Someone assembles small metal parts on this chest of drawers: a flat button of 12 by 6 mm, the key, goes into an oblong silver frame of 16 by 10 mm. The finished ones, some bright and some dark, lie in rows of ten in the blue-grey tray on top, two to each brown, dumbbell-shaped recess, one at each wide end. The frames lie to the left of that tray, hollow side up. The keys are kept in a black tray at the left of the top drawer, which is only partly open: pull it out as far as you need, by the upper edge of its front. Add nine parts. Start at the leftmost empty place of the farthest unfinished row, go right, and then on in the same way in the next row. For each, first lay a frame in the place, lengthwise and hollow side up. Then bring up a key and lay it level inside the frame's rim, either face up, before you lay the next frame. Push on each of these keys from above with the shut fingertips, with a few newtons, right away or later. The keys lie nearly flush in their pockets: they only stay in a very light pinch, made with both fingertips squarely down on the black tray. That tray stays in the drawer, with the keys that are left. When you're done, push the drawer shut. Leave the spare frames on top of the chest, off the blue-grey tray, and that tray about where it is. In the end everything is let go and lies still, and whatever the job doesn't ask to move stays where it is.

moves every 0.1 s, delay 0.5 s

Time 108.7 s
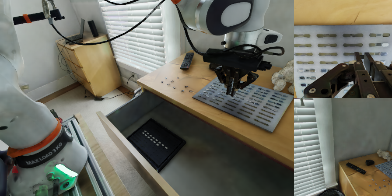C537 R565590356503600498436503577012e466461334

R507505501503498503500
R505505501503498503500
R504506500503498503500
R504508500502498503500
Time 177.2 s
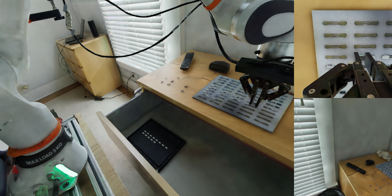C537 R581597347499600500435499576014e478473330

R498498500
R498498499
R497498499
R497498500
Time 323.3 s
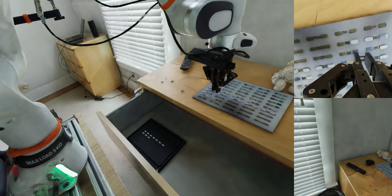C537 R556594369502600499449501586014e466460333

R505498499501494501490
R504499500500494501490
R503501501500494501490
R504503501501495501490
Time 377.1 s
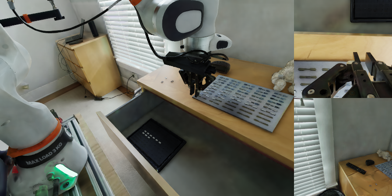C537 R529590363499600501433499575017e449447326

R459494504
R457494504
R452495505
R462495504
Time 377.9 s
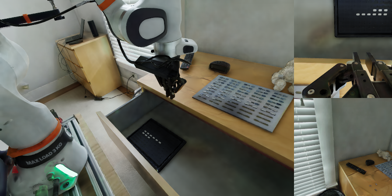C537 R506590365499600500433499574017e435442325

R459525506
R463530506
R472538505
R478545506
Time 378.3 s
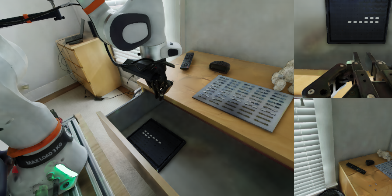C537 R495592366500600500433500574017e430441324

R483550506
R487554506
R491557506
R495558507499501501500
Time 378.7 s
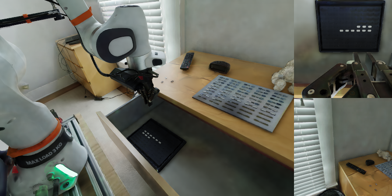C537 R484600367502600500433501574017e433442327

R500544508
R501545507
R502546507
R501551506
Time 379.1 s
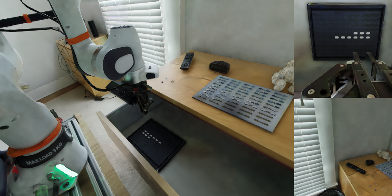C537 R478612367502600501433500574017e444448334

R501542505
R502545504
R504546503
R505547503
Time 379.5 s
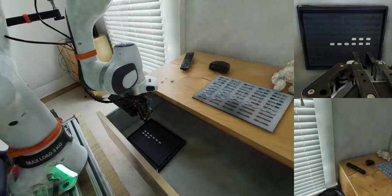C537 R477624368501600501433500574017e454457346

R504540503
R504537503
R504532503
R505529503
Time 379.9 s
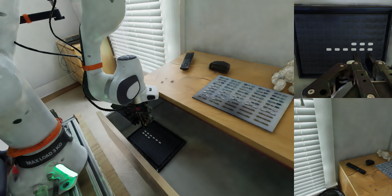C537 R476635368501600501433499574017e459467356

R504525503
R504522503
R503518503
R502516503
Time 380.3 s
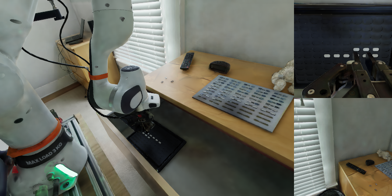C537 R476644368500600501433500574017e463476362

R502515503
R501515503
R501516503
R501513503
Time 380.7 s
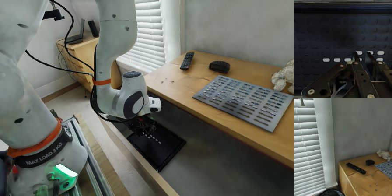C537 R476650368501600501433500574017e465483365

R501511503
R501508503
R501506503
R501505503
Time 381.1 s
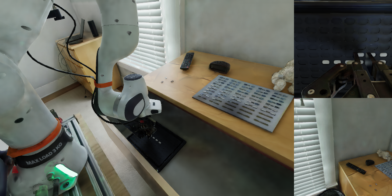C537 R476652368501600501433500574017e466485366

R501505503
R500505502
R500504501
R501503500
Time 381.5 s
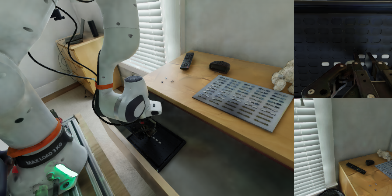C537 R477654368501600501433500574017e466487367

hold
hold
hold
hold
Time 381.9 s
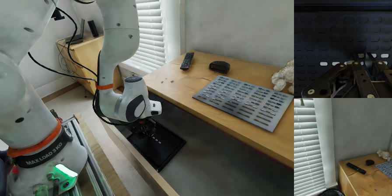C537 R476655369501600500433500575017e465488368

hold
hold
hold
hold
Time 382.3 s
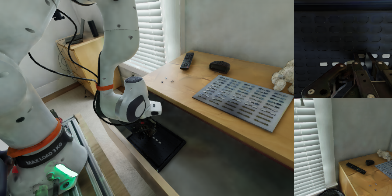C537 R477655369502600500434501575017e465489369

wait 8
R499500500
R499502500
R499504500
R499506500
R499506500
R499506500
R499506500
R499505500
R500505500
R501504501
R502503501
R501501501
R501501501
R501501500
R500501500
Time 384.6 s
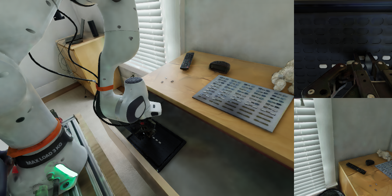C537 R476656369501600500433501575017e465489369

hold
hold
R500501500501499499495
R500501500501499499495
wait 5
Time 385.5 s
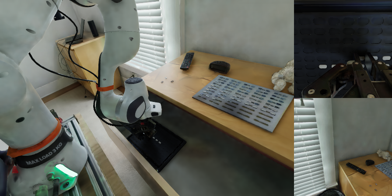C537 R476656369501600500434501575012e465490369

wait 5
R500500499
R500498499
R500496499
R500495499
R500493499
R500491499
R500490499
R500488499
R500481499
R500474499
R500462499
R498452497
R496450495
R495452492
R494462491
R494472491
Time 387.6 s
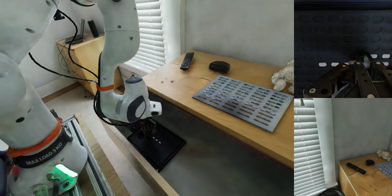C537 R477655370502600501433501575012e465487368

R493480491
R493485491
R494487492
R494487492
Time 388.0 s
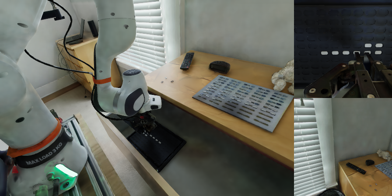C537 R478646371503600502433500575012e463480365

R496488494
R498489496
R499493498
R500497500
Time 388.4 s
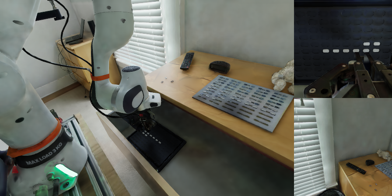C537 R477644370502600501433500575012e462476363

hold
R501503501
R501503501
R501503501
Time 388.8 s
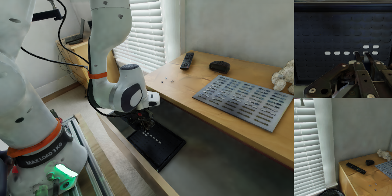C537 R476641369502600501433501574012e461474362

R501503501
R501503501
R501503501
R501503501
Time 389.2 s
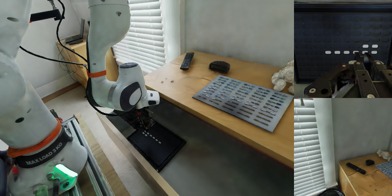C537 R476640369502600501433501574012e460473361

R501503501
R501503501
R501503501
R501503501
R501502501
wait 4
R499493501
R499487501
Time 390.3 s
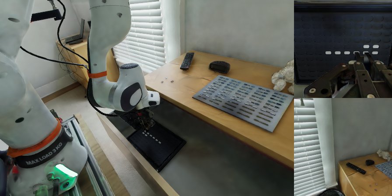C537 R477641369502600500433501574012e460473361

R500473500
R500460500
R501441497
R501426495500501501500
R502414492
R500430490
R502428486
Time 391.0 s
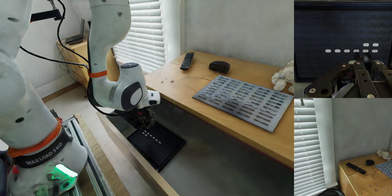C537 R478639370502600501432501574012e459470358

R504428484499501500500
R508424485
R524425483
R536429480
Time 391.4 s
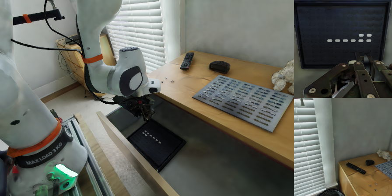C537 R480621372501600501433500574012e452456344

R542448481
R545466485
R545481489
R532492492
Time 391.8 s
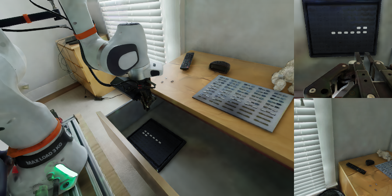C537 R484603371499600502434498575012e439445329

R534499494
R538503495
R545504495
R536504496
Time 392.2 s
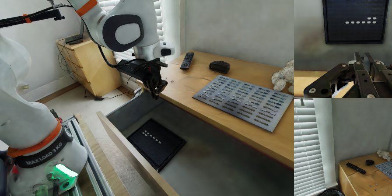C537 R497589366503600501434501575012e428441324

R538505496
R541505496
R547504495499500502500
R537503496
